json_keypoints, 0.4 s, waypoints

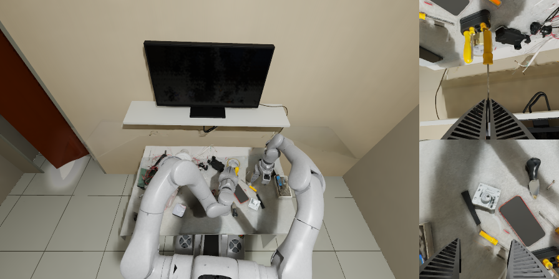R 551 -264 162, 0 0 -100, 7 100 0, 74. L 568 -72 269, 88 -12 -46, 17 98 7, 2. Camera -78 30 1247, 66 3 -75, 8 -100 3
{"right": {"points": [550.9, -263.6, 282.0, 547.8, -310.6, 162.1, 554.2, -217.1, 161.9]}, "left": {"points": [463.1, -58.2, 324.7, 570.3, -61.5, 269.7, 566.6, -83.2, 268.2]}}

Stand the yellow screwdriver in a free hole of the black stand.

{"right": {"points": [550.8, -263.5, 282.0, 547.7, -310.6, 162.1, 554.1, -216.9, 161.9]}, "left": {"points": [529.8, -98.7, 245.4, 636.5, -103.4, 189.7, 633.1, -123.1, 188.6]}}
